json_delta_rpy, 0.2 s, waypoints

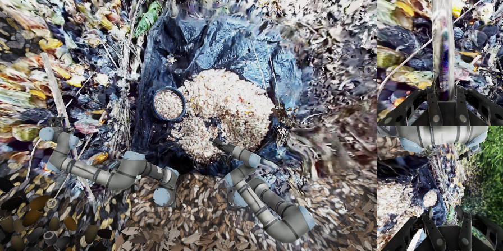R 352 -68 525, 47 81 -35, 19 30 94, 71. L 426 916 520, 33 19 -92, 31 -95 -9, 48. Camera 13 5 1970, 30 5 -95, 2 -100 -5

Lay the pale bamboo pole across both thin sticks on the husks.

{"right": {"rotation": {"roll": -0.1, "pitch": 0.1, "yaw": 0.1}}, "left": {"position": {"x": 0.6, "y": 36.2, "z": -3.6}, "rotation": {"roll": 3.0, "pitch": -0.1, "yaw": 3.5}, "grip": 0.08}}
